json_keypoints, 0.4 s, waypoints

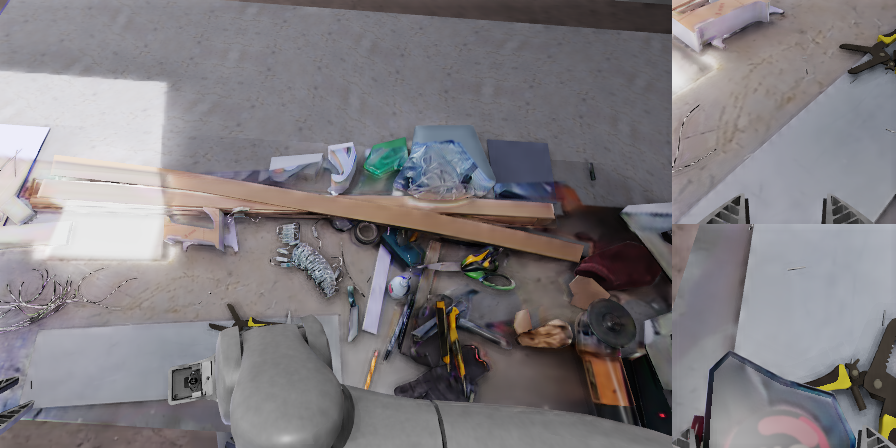R 412 75 102, -5 25 -97, 98 18 0, 81. L 380 410 154, 48 -47 -74, -70 -72 0, 38. Camera 436 -53 706, 38 -4 -92, -1 -100 4
{"right": {"points": [417.3, 44.6, 217.9, 362.0, 66.3, 102.1, 461.2, 83.9, 101.9]}, "left": {"points": [322.5, 465.9, 243.2, 359.7, 389.1, 154.0, 400.3, 430.6, 154.0]}}

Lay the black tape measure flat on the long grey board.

{"right": {"points": [416.0, 125.5, 209.7, 379.5, 149.0, 93.9, 438.2, 162.3, 93.7]}, "left": {"points": [322.4, 466.0, 243.0, 359.8, 389.2, 153.9, 400.1, 430.5, 154.0]}}
